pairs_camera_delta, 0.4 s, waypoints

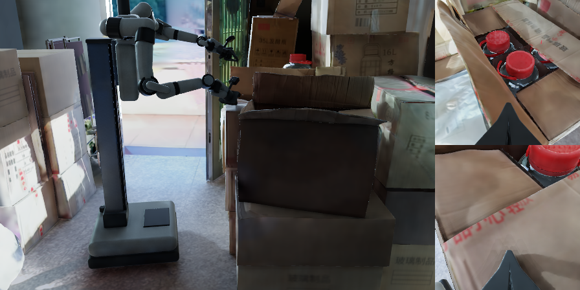R 98 -220 2023, 46 31 83, 82 20 -53, 0. L 114 -503 2262, 76 57 -33, -55 29 -78, 0. Base. Camera 1370, 0 -94 -34

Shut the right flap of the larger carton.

R: position x=-4 y=-4 z=-5 rotation rx=-0.9 ry=-0.2 rz=-0.6 | L: position x=-2 y=+20 z=+39 rotation rx=+0.6 ry=-1.2 rz=-0.3 | base forward=+0 left=+0 turn_left=-0.1
